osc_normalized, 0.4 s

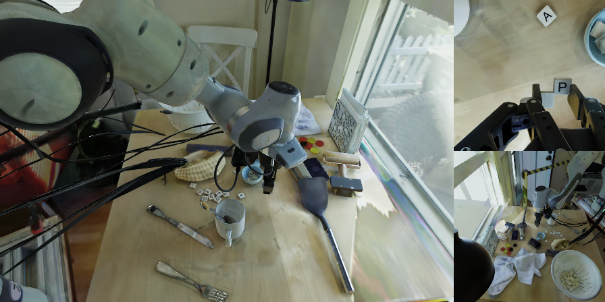R 678 25 68, 0 2 -100, 67 75 1, 35. Camera 322 -356 694, 36 64 -68, 86 -51 -2

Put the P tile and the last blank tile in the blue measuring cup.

[0.011, 0.291, -0.004, 0.000, 0.006, 0.199, 0.99]
